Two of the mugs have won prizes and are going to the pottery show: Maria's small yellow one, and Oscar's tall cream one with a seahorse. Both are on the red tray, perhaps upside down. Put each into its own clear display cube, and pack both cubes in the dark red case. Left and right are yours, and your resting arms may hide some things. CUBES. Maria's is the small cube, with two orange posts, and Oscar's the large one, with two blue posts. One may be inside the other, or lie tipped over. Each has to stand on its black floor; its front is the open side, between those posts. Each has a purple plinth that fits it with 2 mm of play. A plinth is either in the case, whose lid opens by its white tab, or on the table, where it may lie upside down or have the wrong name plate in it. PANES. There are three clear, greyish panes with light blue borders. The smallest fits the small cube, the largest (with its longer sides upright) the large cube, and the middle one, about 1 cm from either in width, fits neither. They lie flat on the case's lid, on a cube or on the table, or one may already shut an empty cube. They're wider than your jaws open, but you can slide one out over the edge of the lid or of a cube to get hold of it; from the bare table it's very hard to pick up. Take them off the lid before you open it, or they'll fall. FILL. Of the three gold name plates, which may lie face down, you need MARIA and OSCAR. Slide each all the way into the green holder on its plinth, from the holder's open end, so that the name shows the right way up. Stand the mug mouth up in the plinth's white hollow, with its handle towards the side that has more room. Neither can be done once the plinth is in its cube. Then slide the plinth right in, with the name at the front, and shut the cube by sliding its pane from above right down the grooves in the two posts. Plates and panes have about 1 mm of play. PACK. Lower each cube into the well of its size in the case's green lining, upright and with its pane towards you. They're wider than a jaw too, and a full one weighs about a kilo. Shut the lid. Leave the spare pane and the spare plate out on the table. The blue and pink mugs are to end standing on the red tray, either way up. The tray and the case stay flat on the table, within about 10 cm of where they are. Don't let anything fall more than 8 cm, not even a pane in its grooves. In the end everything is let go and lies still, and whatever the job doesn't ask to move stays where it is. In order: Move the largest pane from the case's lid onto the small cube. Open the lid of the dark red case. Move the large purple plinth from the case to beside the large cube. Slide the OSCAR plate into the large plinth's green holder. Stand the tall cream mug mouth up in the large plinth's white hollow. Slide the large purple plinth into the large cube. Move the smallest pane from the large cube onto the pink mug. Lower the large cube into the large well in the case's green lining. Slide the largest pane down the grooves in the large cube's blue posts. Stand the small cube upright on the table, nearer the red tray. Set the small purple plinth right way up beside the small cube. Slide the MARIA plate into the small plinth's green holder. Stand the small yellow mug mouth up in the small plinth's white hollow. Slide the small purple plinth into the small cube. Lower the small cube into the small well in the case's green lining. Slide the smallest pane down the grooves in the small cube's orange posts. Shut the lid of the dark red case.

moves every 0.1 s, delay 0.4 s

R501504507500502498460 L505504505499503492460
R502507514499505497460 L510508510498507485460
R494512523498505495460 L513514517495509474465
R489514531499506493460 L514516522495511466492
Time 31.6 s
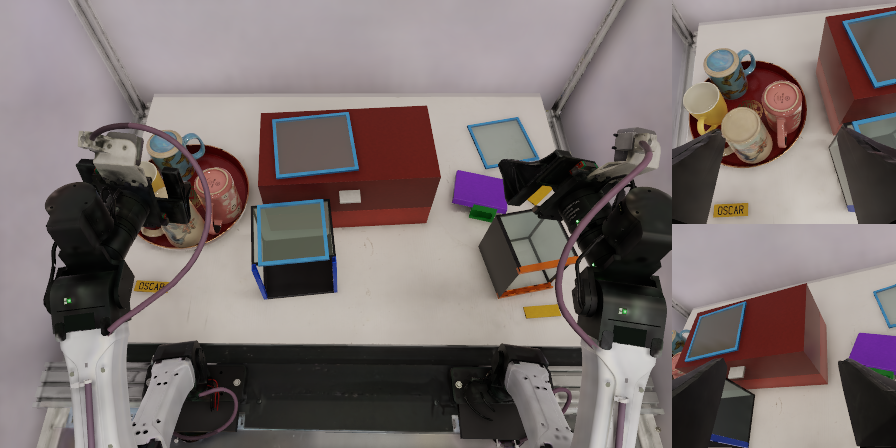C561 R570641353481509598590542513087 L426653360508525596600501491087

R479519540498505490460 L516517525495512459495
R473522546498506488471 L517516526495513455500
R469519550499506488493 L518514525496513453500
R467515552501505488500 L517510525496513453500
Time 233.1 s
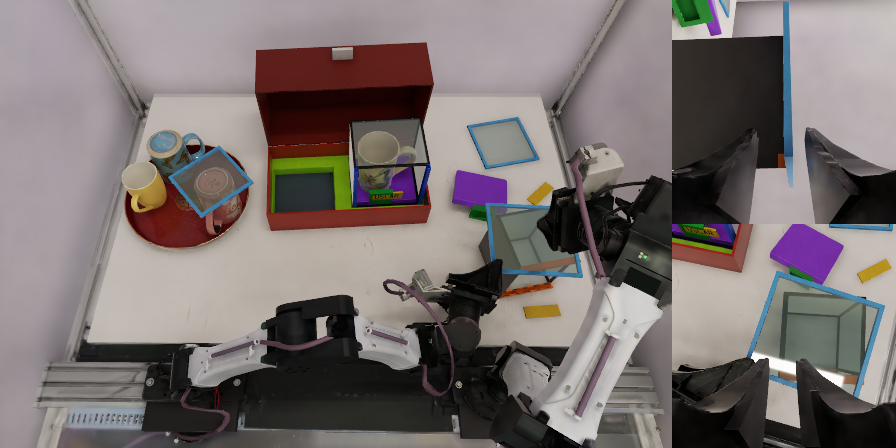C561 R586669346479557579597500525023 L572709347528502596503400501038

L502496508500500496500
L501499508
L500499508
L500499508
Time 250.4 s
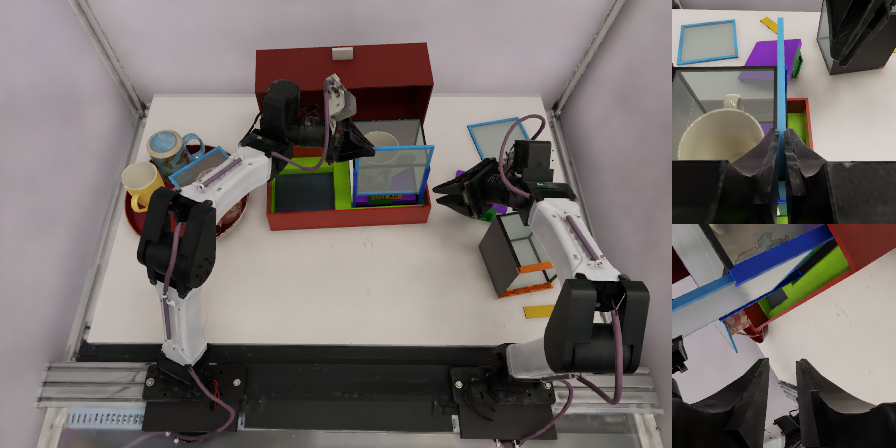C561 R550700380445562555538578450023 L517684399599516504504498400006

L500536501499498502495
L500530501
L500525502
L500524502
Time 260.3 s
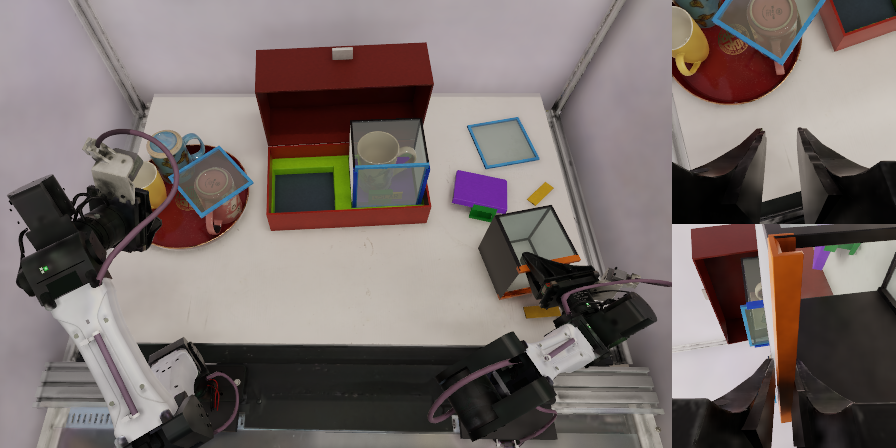C561 R591708348481519596503598481012 L419668352521557580597501474026

R501502500
R501502500
R501503500
R501503500
R501502500
R501502500
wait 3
R504490507499503498490
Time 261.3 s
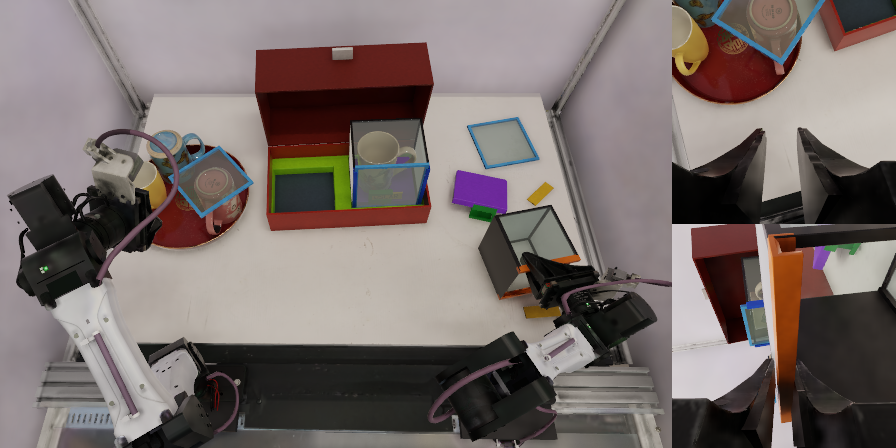C561 R591708348480519596503598482012 L419669352521557580597500474026

R508479513499505496490
R506471516498506499490
R504466517497506501490
R496460514499507497490
R487457512501507493492
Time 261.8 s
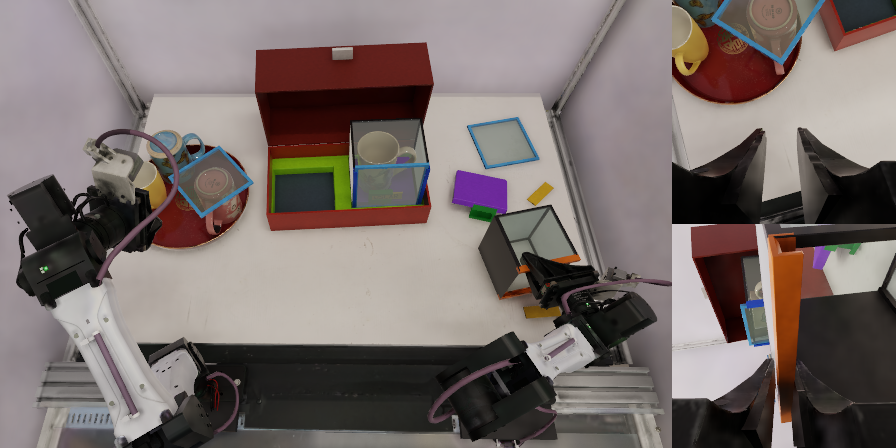C561 R591708348481519596504598481012 L419669352521557580597500474026

R474467508504505483493
R467473506507502477493
R468476506509501476494
R472477506510502477494
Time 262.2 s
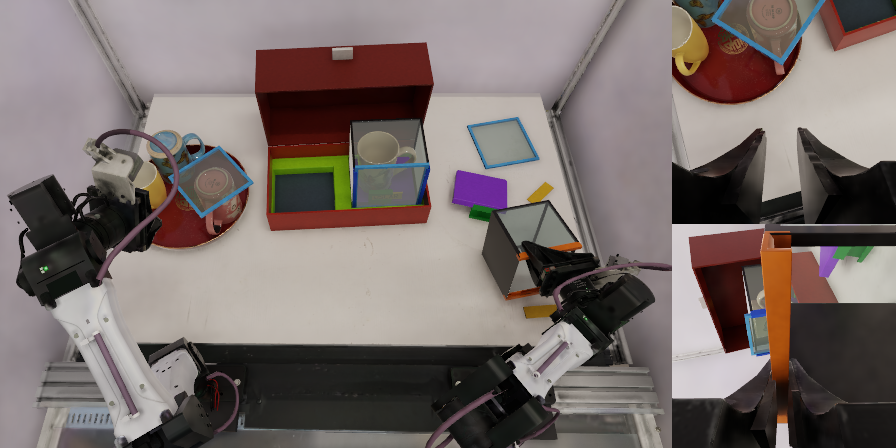C561 R590703352485525596507597476007 L419669352521557580597501474026

R480477507511504479494
R484477508511505481494
R488471510514507483494
R489468510516507486494
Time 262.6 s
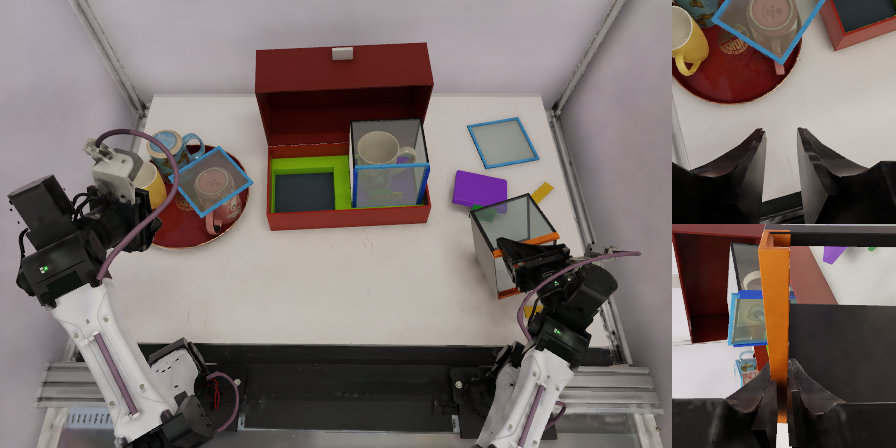C561 R574700352486527595532592479007 L419669352521557580597501474026

R488466511517507488494
R487465512517508491494
R483464512518508493494
R480462513519508495494
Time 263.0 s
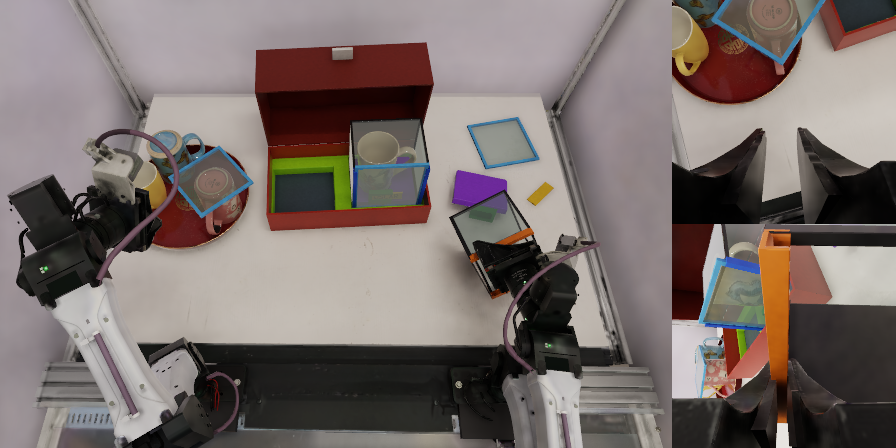C561 R566703352487529595549585481007 L419669352521557580597501474026

R474461513520508497494
R470460513520508499494
R459456512520507500494
R450453512520507501494
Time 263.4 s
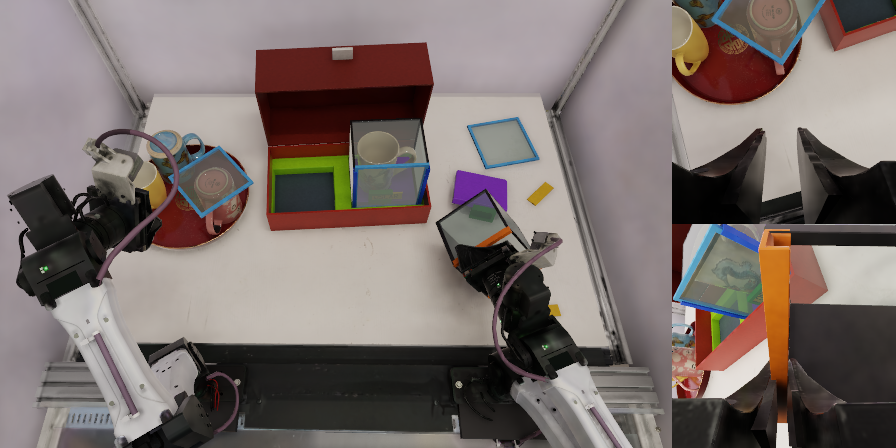C561 R558705351488530595565574484007 L419669352521557580597501474026

R444456511519506501494
R441457511518506503494
R439456512518506505494
R437459512517505506494
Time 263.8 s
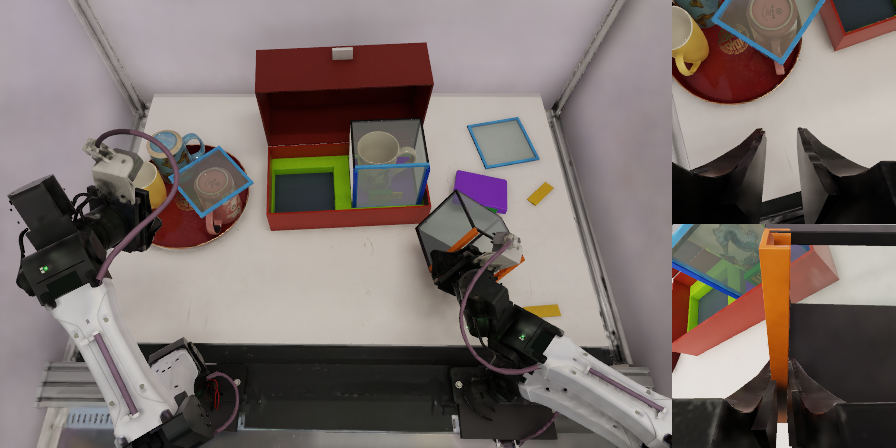C561 R545709350488529595580559492007 L419669352521557580597501474026

R432467511515505503494
R428475509513503500494
R426482508512503498494
R425488507511502496494
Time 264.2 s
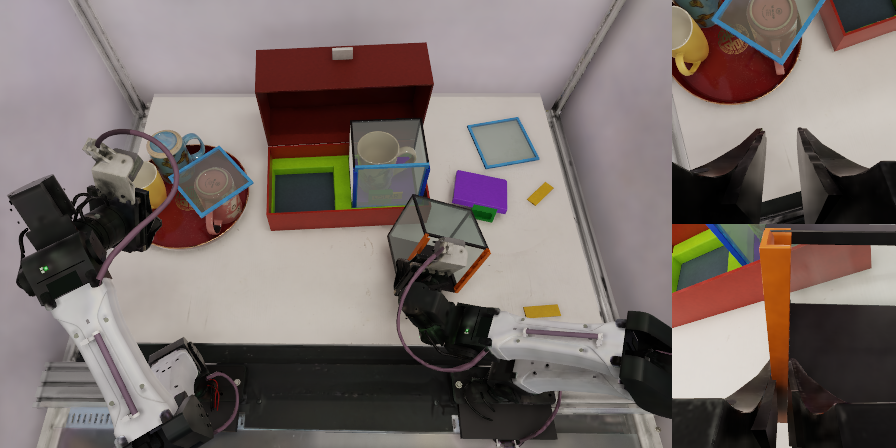C561 R528714349489527596592538500007 L419669352521557580597501474026

R427493507510502493494
R428496506509502489494
R427495506509502490494
R426493505509502492494
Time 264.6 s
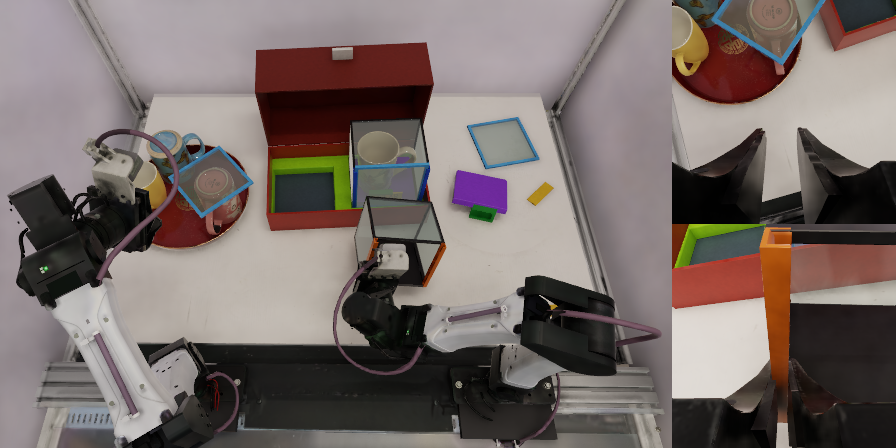C561 R508719350489523597598520506007 L419669352521557580597501474026

R446496503508502499494
R467499501507502505494
R488492502506504509494
R492487503505504511494
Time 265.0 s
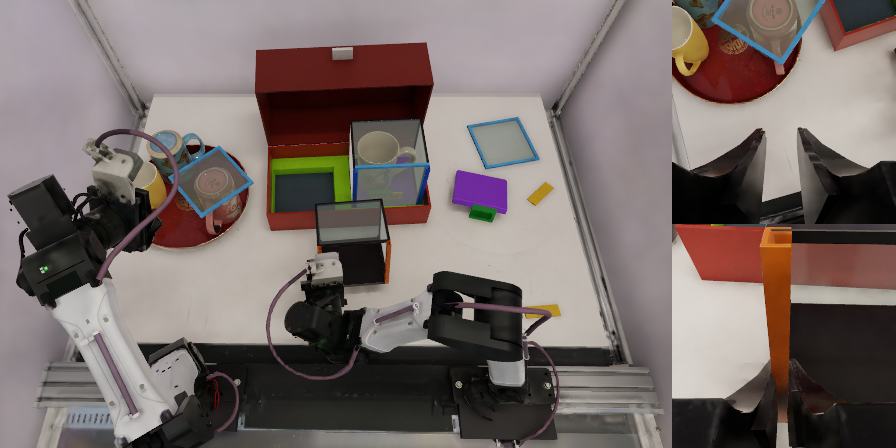C561 R483728350488521597599497513007 L419669352521557580597501474026

R493486503503503511494
R494486503503503511494
R494486503503503511494
R494486502503503511494
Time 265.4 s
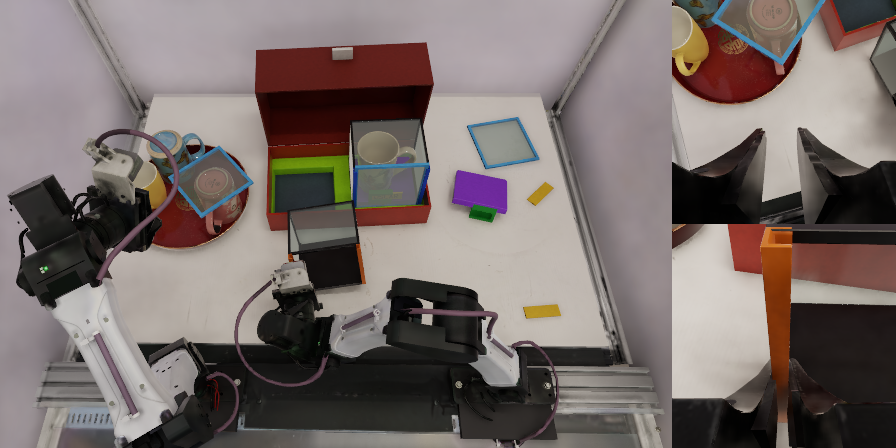C561 R476731350488518598599492514007 L419669352521557580597501474026

R495486502503503510494
R497488502502503508494
R498490502502503506494
R499493501501502504494
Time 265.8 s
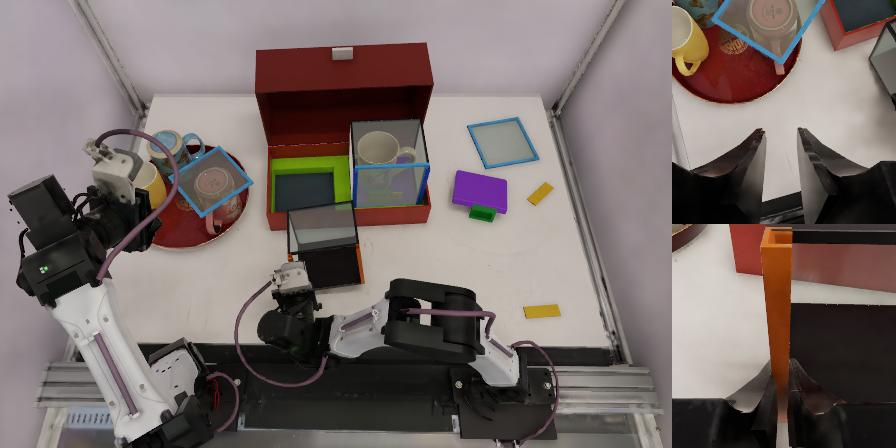C561 R475731350487517598599494514007 L419669352521557580597501474026

R498494501500501503494
R497496500
R497496500
R497496500
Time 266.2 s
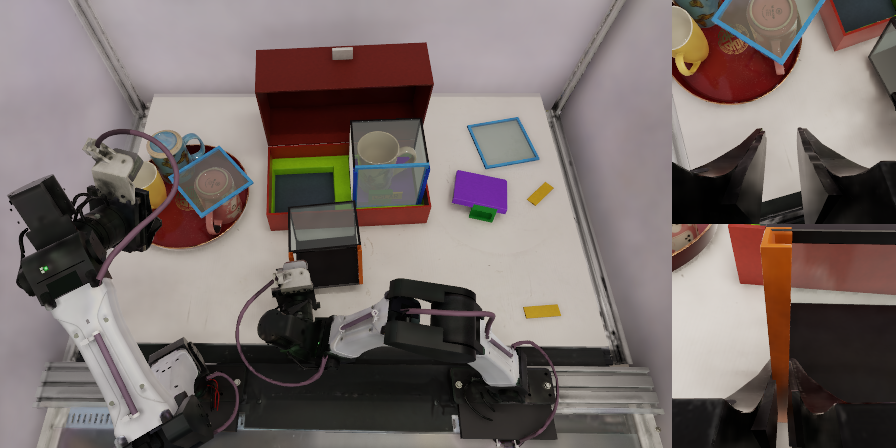C561 R475729350489515598599499512007 L419669352521557580597501474026

R499498500
hold
hold
hold
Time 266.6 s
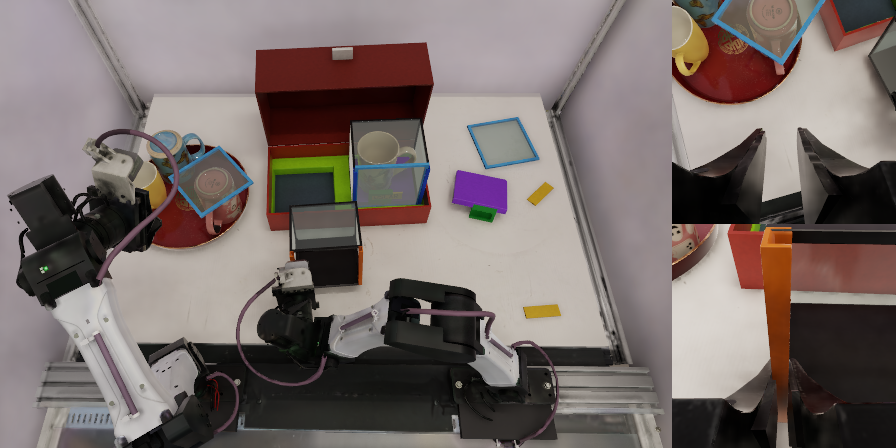C561 R475728350489514598599502511007 L419669352521557580597501474026

R499498500
R498497500
R498497500
R497501500502499504494
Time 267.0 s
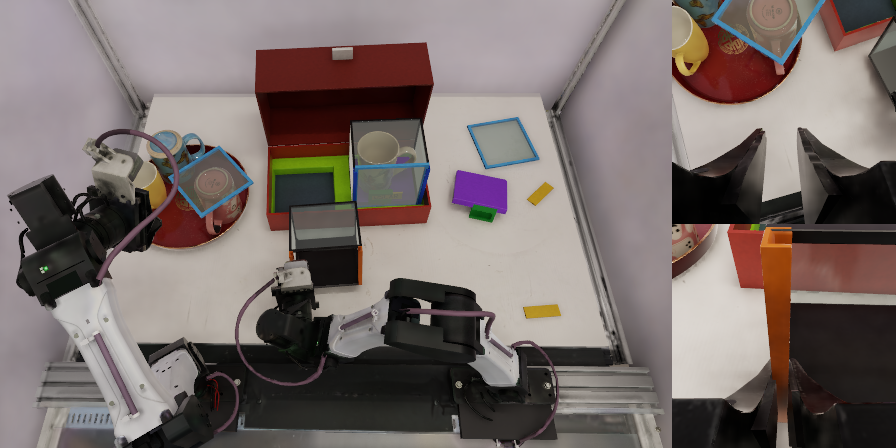C561 R475729350489514598599500511007 L419669352521557580597501474026

R497506500505499507494
R497511501506499507494
R502520500506500503494
R507529499504500498494
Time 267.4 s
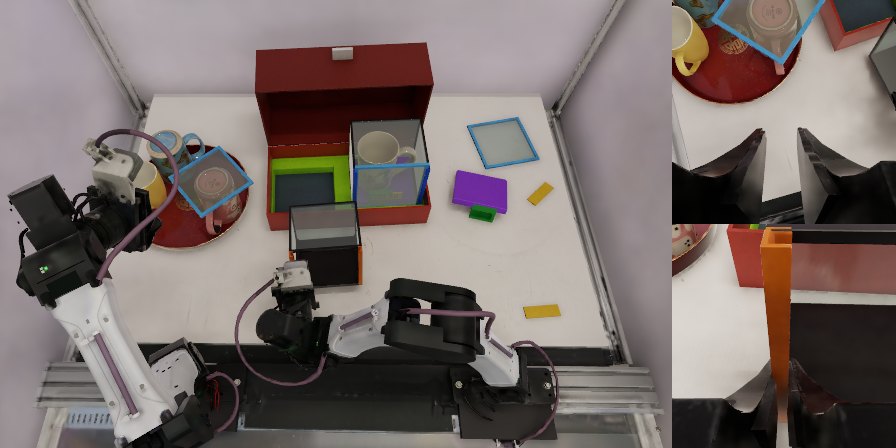C561 R475729350489514598599500511007 L419669352521557580597501474026

R510526498503500496494
R509522497502500496494
R507522497502499495494
R507526496502499493494
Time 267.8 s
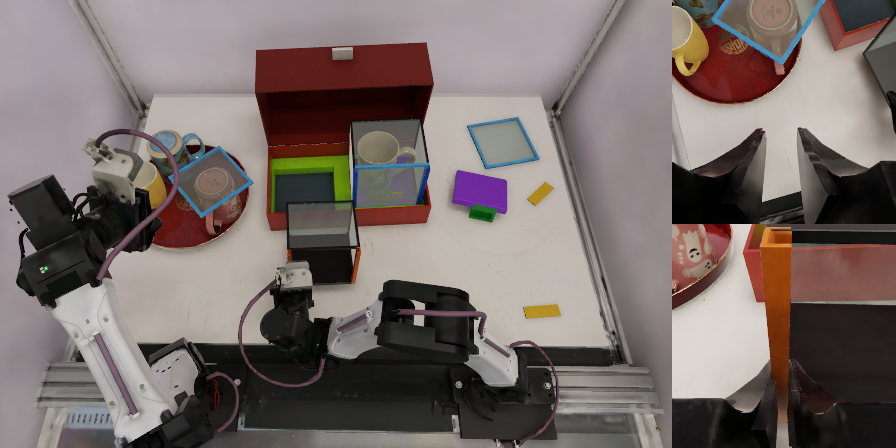C561 R472728351488508599599509511007 L419669352521557580597501474026

R507530496502498491494
R507528496501498492494
R506522496500498493494
R506519496500498494494
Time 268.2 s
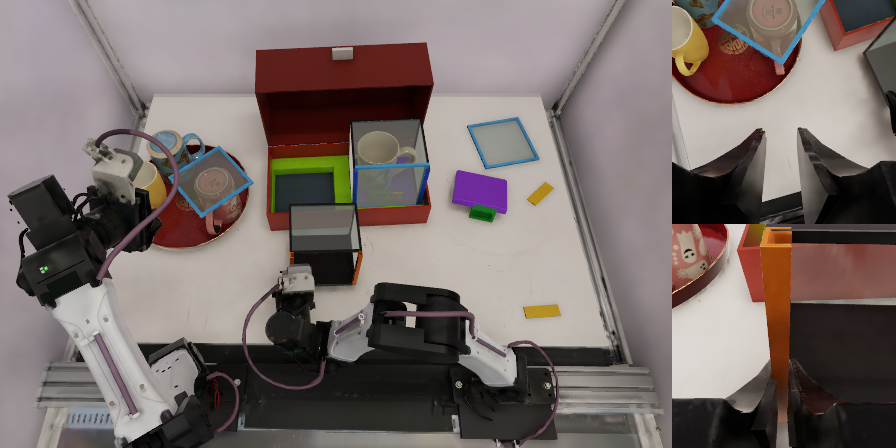C561 R472729352489506599599510510007 L419669352521557580597501474026

R506518496500498494494
R506518496500498494494
R506519497500498494494
R506519497499498494494
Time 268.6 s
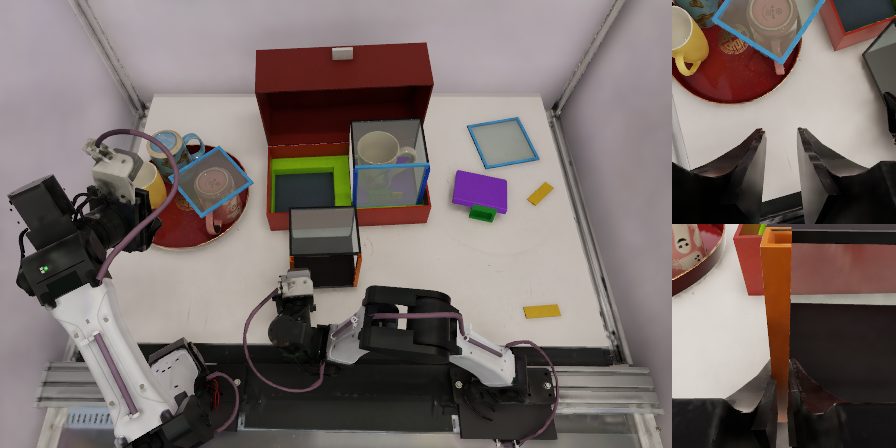C561 R473731351489505599599508510007 L419669352521557580597501474026

R504514498499498495494
R502509499
R501507500
R500506500
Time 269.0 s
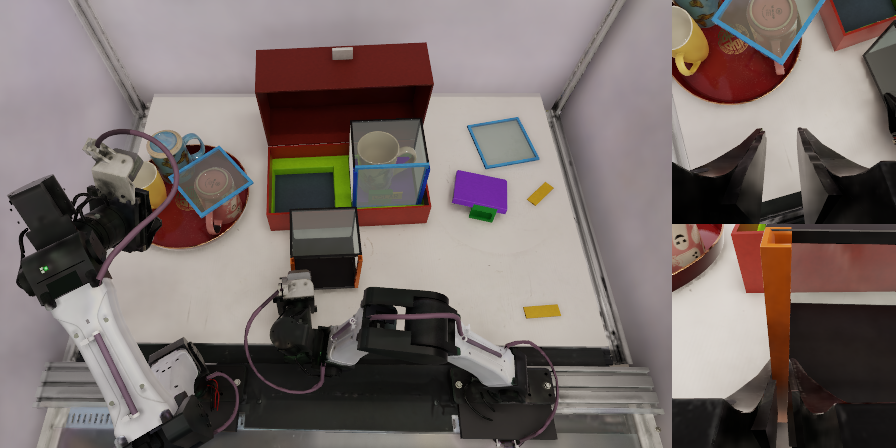C561 R474733351489504599599505511007 L419669352521557580597501474026

R500506500
R499506500
R499506500
R499506500
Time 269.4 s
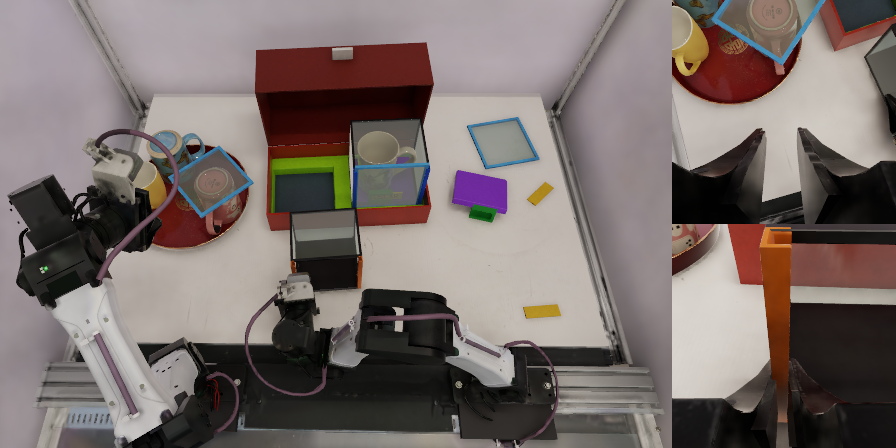C561 R474734350489505599599502511007 L419669352521557580597501474026

R499505499
R499505499
R500505499
R500504500
R500503500
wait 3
R499499501500500501530
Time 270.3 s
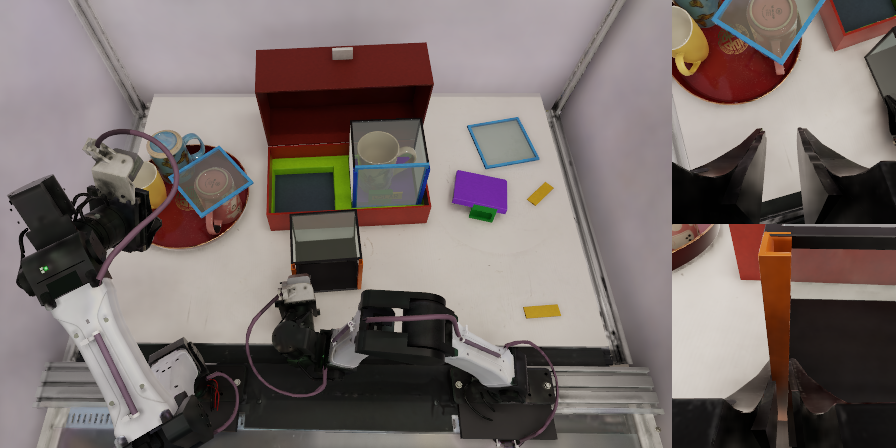C561 R475736350488505599599502512007 L419669352521557580597501474026

R499499501500500501530
R500498501501500500526
R500492502
R500490502
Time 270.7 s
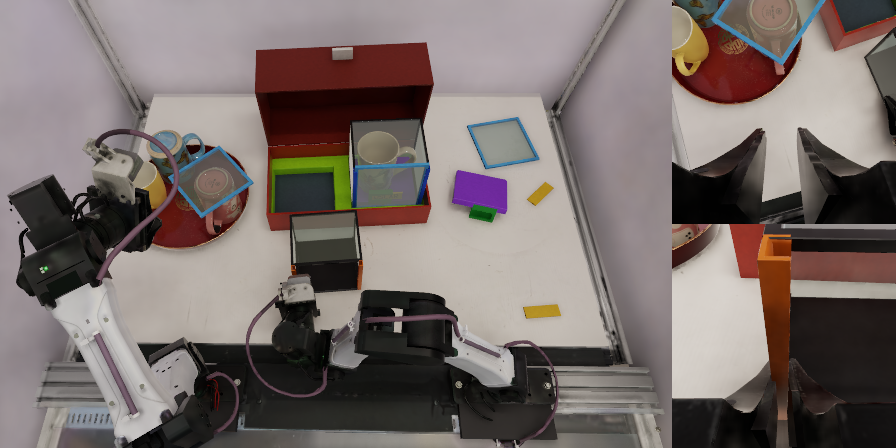C561 R475736350488506599599502512008 L419669352521557580597501474026

R501491502
R500492502
R500492502
R500493501
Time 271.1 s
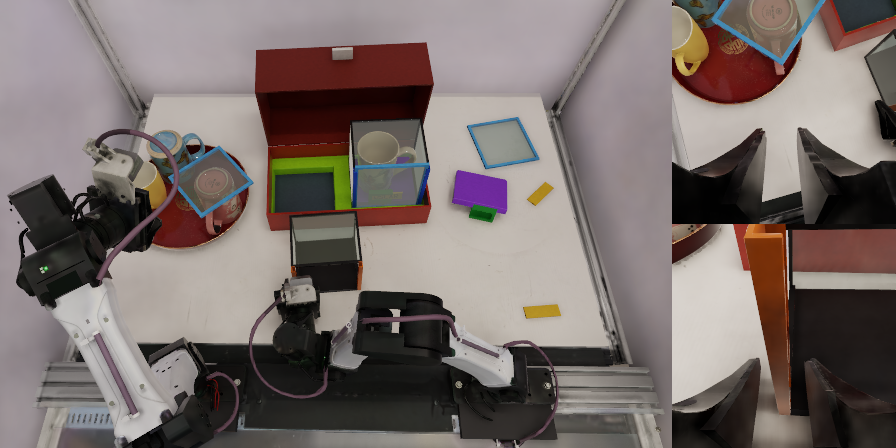C561 R474738349486506599599504514036 L419669352521557580597501474026

R500494501
R500495501
R500495500
R500496500
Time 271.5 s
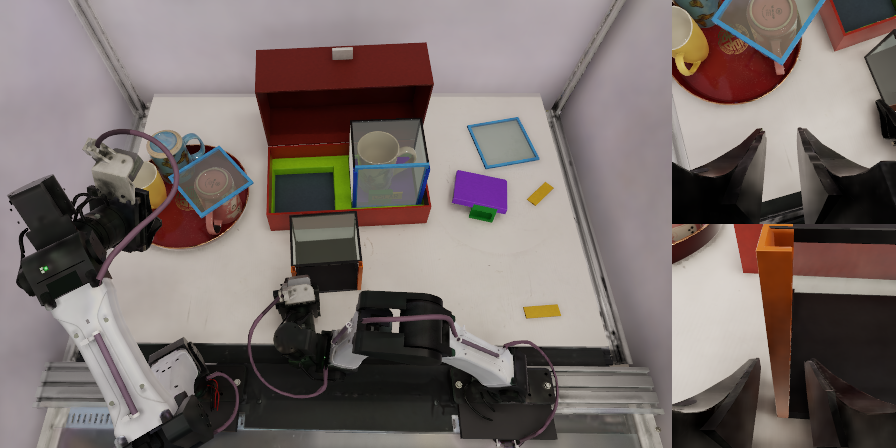C561 R474737350486506599599502514036 L419669352521557580597501474026

R499496500
R499496500
R498496500
R498496500
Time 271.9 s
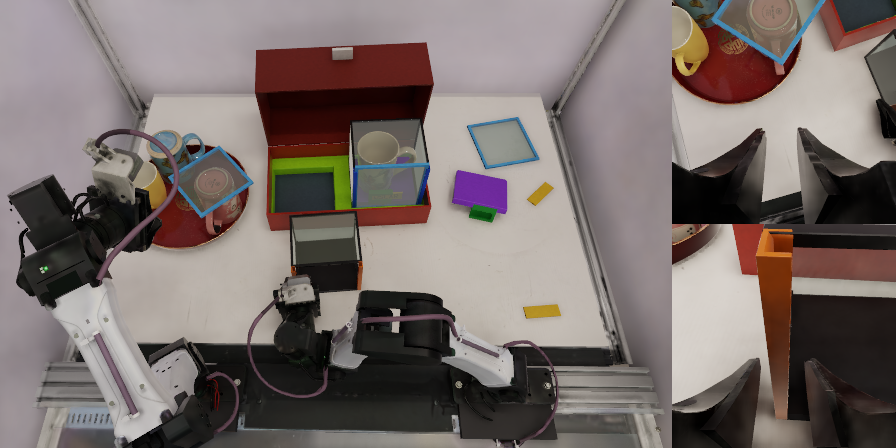C561 R474737350487505599599501513036 L419669352521557580597501474026

R498496500
R498496500
R498497500
R498499500
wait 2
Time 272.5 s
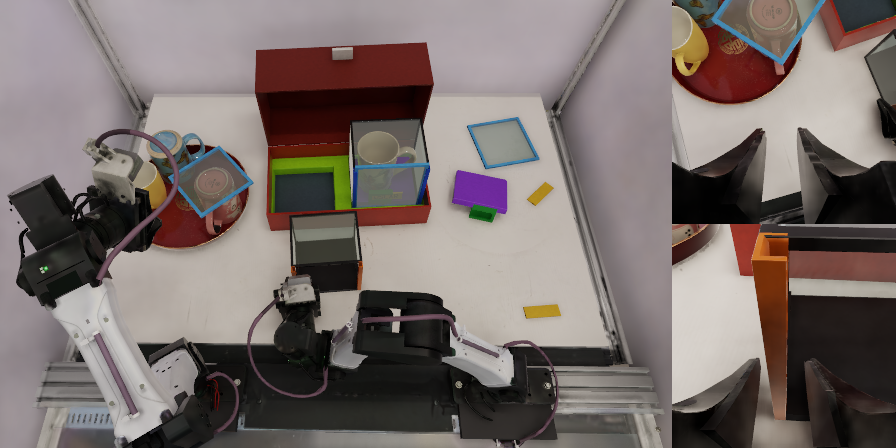C561 R475737350487505599599501513036 L419669352521557580597501474026

hold
hold
hold
R502498490495497497500
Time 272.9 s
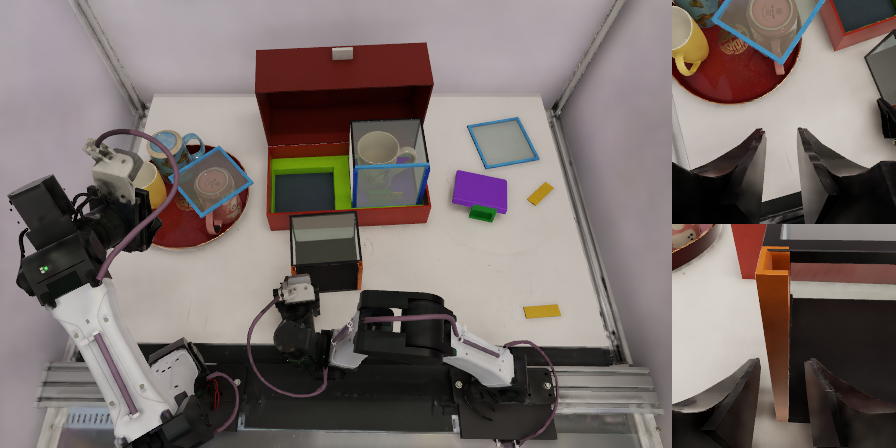C561 R474736350487505599599502513036 L419669352521557580597501474026

R504495480490494494500
R506491472487492492500
R508493466486491492500
R509500461485489489500
R511506460484489487500
R514495461482488489500
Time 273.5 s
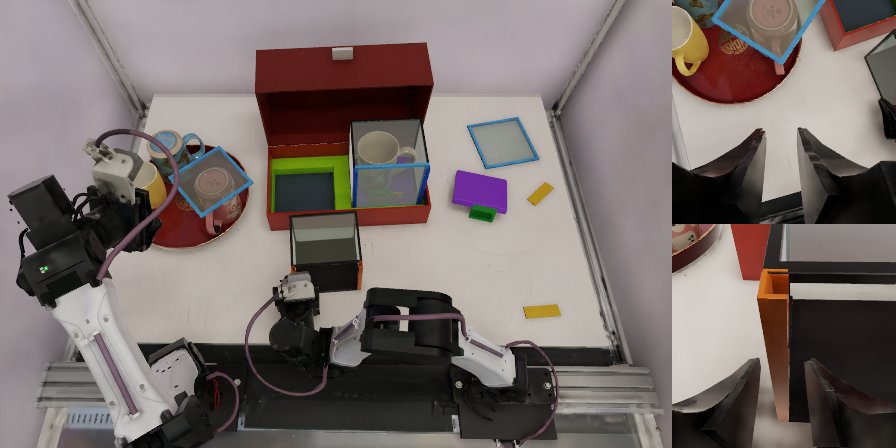C561 R474730348486509599599505513036 L419669352521557580597501474026

R515479462482488494500
R534470472487495505500
R552471482492503513500
R570483491497510518500
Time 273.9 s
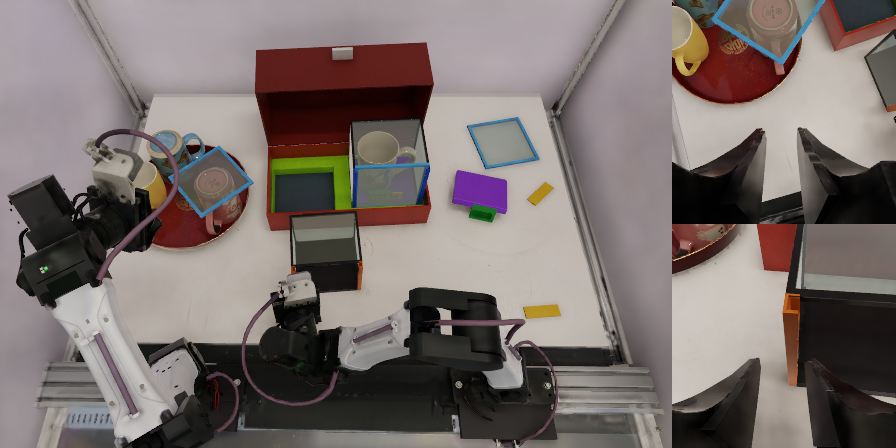C561 R474724339478520596598505521036 L419669352521557580597501474026

R580495497499514518500
R583499506501518520500
R583496512502521522500
R581496519502523524500
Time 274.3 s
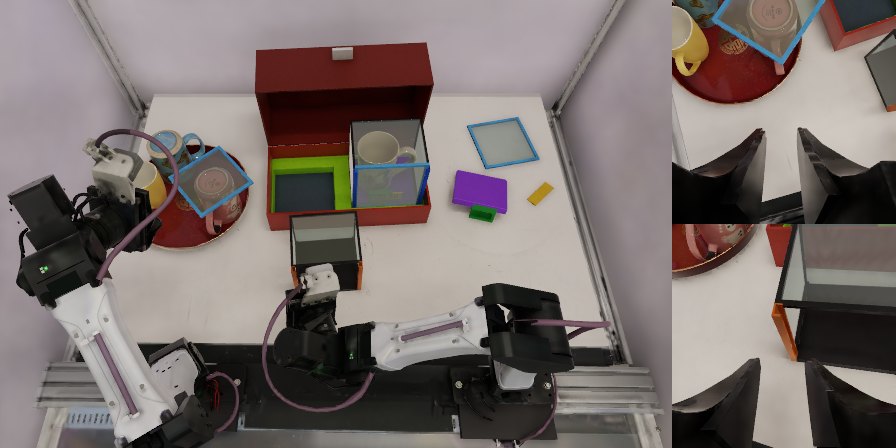C561 R483709332471528592595520524036 L419669352521557580597501474026

R579499523501524524500
R574506530499525523500
R569511532497524523500
R563512535497523524500
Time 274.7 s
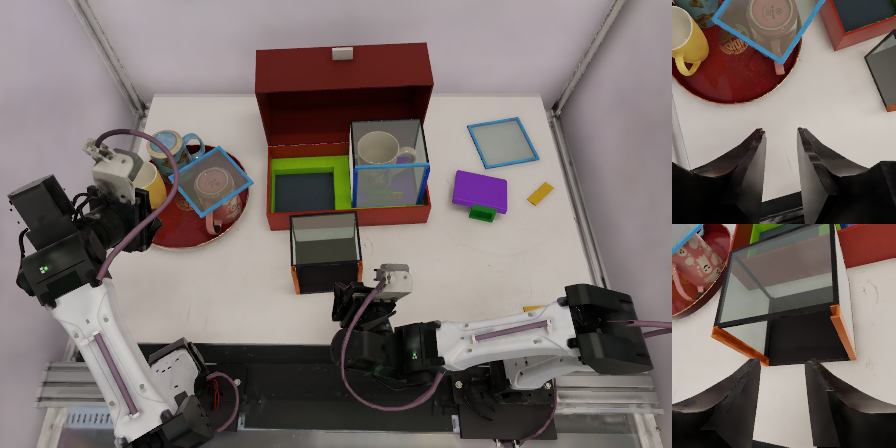C561 R505703333477523595588546510036 L419669352521557580597501474026

R558512537498522526500
R551515541499520528500
R543518544501518529500
R537530548502516527500
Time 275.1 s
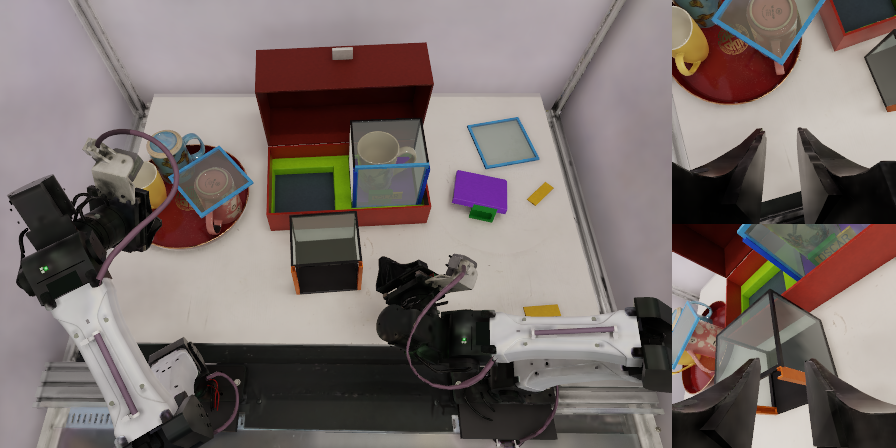C561 R529698344499519598565575486036 L419669352521557580597501474026

R531538551503514527500
R522546548503511524500
R515546545504509523500
R507537542507507523500
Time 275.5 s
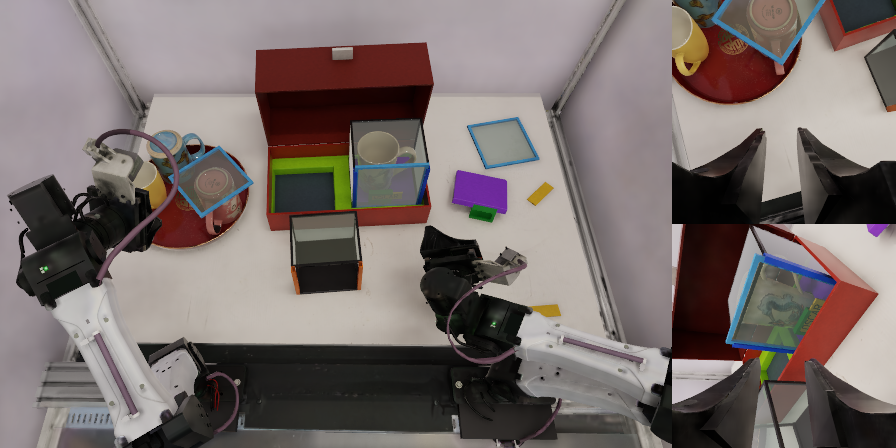C561 R546698357519519596536590475036 L419669352521557580597501474026

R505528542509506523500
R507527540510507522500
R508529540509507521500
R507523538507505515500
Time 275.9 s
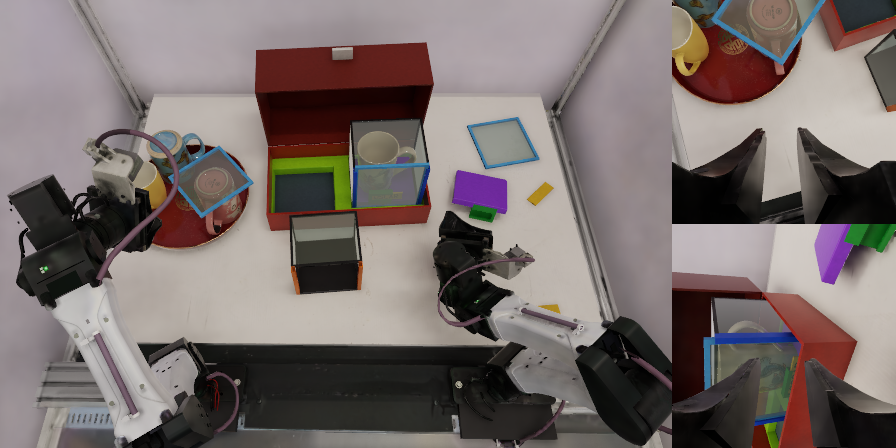C561 R558713372534525590514594468036 L419669352521557580597501474026

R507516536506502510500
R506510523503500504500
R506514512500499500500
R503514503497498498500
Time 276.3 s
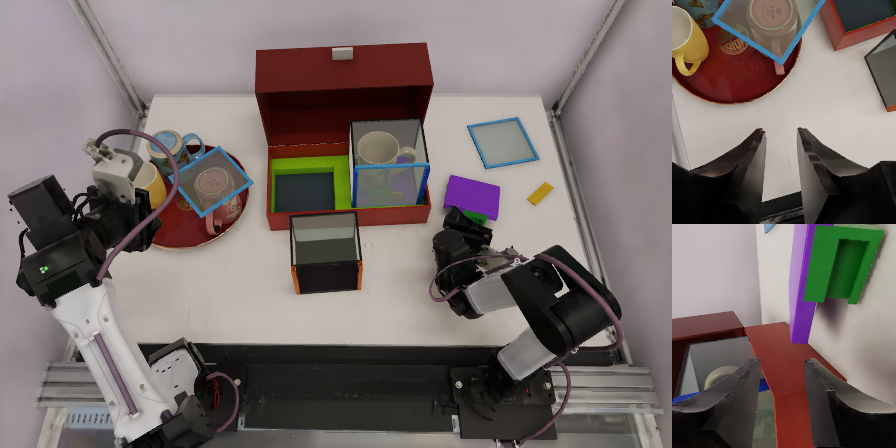C561 R564728385541530586493595470036 L419669352521557580597501474026

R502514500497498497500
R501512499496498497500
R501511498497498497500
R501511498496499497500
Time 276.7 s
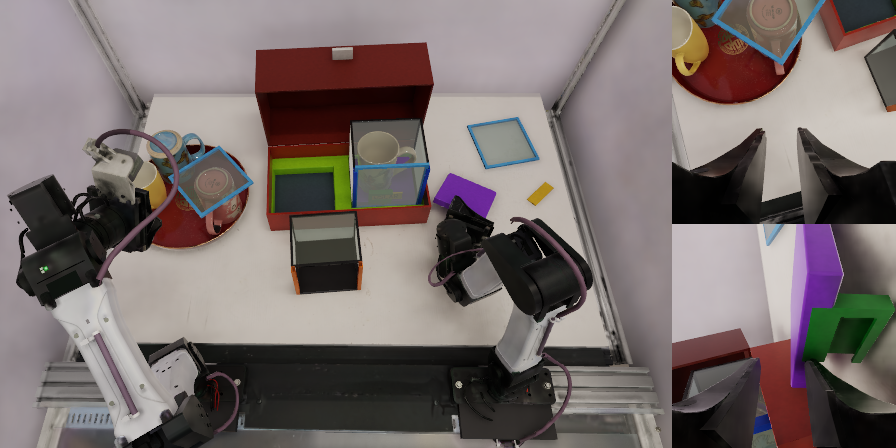C561 R566729391542528586488596474036 L419669352521557580597501474026

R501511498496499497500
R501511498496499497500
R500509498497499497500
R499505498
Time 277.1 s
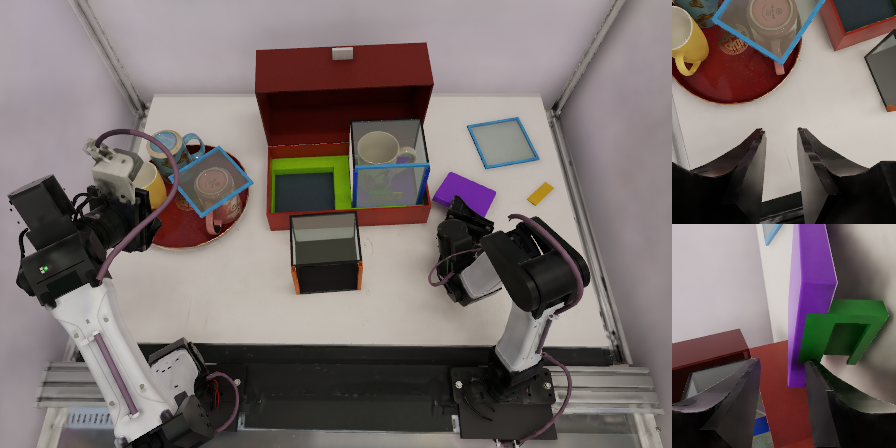C561 R566729391541528587488596475036 L419669352521557580597501474026

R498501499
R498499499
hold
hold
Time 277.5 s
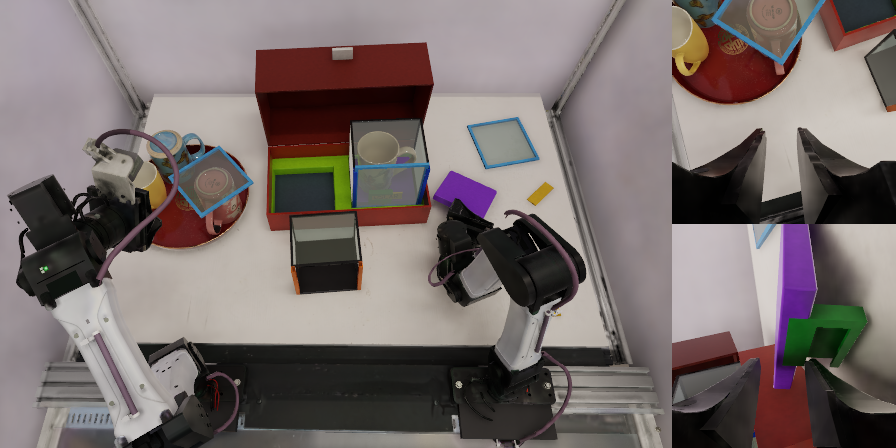C561 R567732390542530586491595471036 L419669352521557580597501474026

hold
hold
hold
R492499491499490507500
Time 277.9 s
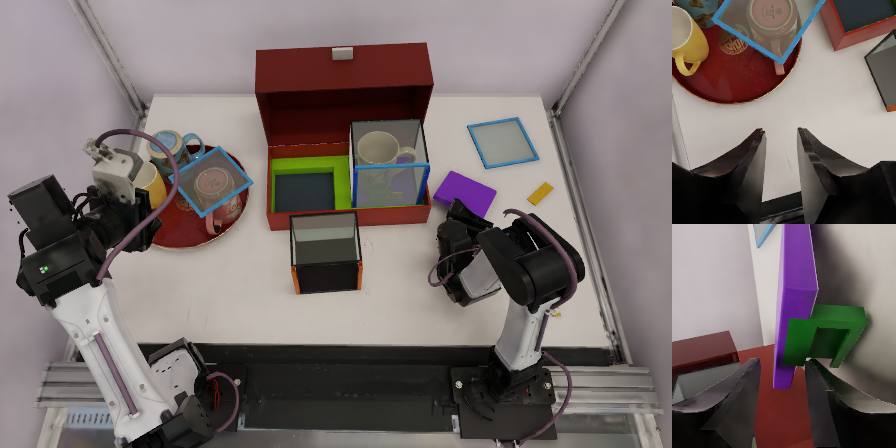C561 R567731391542529586491595472036 L419669352521557580597501474026

R485497484499480514500
R487500476496476517500
R492498476495477518500
R503500477494486513500
R513505475491494507500
R520507475490500503500
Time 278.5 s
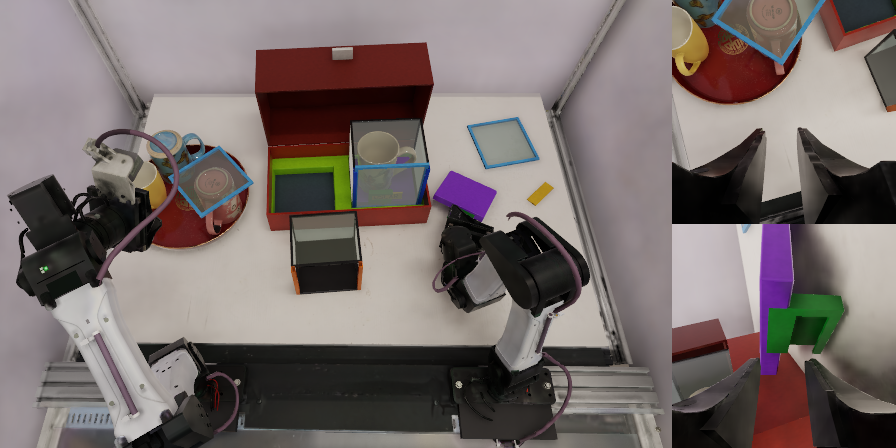C561 R565733386532535588490594467036 L419669352521557580597501474026

R524507475490503501500
R526507481492504500500
R527507486494504499500
R524508499496504499500
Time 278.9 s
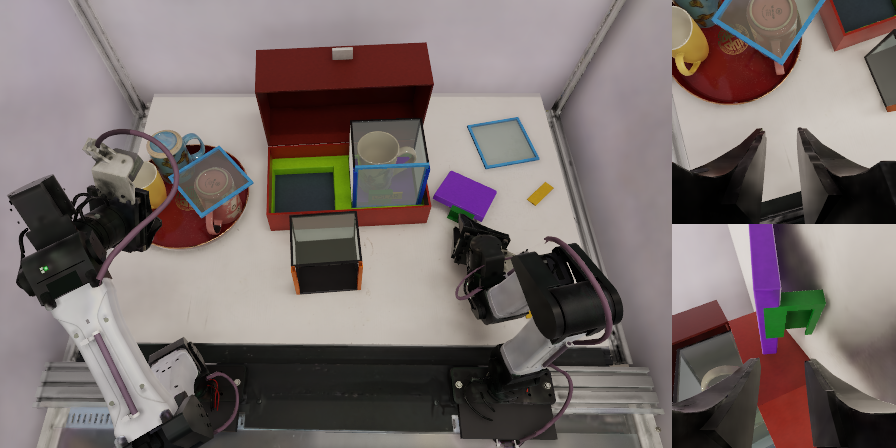C561 R570731379518541589482591462036 L419669352521557580597501474026

R520505510499504499500
R511503512
R505495513503501499500
R502485514506500499500
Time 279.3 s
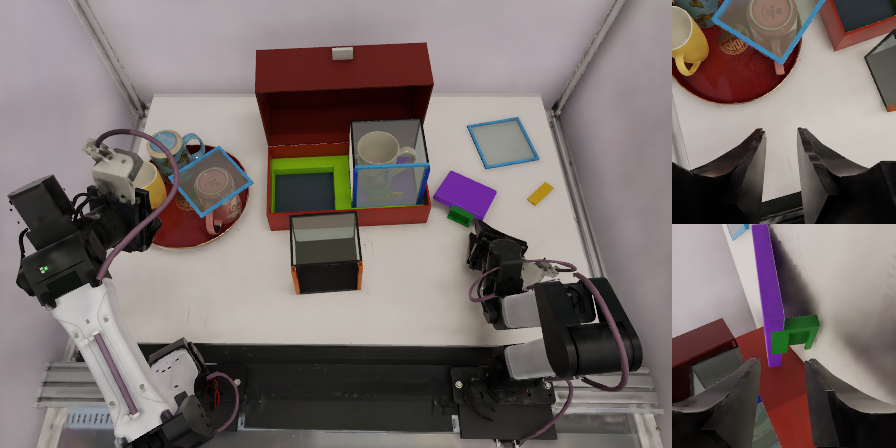C561 R578731375523544587479589461036 L419669352521557580597501474026

R502482514507500499500
R502485513506500500500
R502486512505500500500
R502488510504500500500
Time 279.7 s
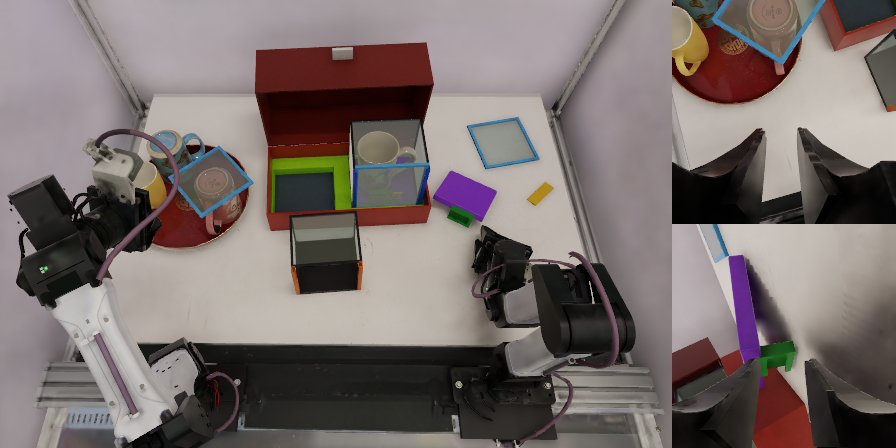C561 R581736375526549584479587456036 L419669352521557580597501474026

R501493505
R500498501
hold
hold
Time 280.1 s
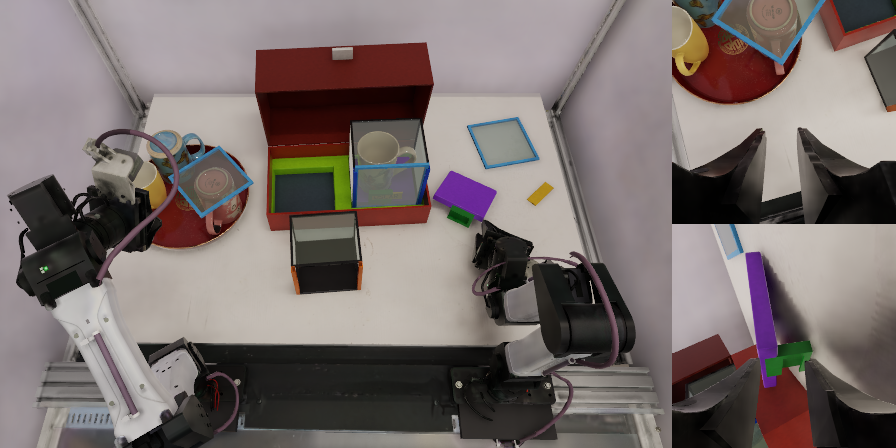C561 R581733378526545586479589460036 L419669352521557580597501474026

R501500506502499500500
R501499512503498500500
R502502517503498500500
R501503519503498500500
R501503519503498500500
R501503518503498499500
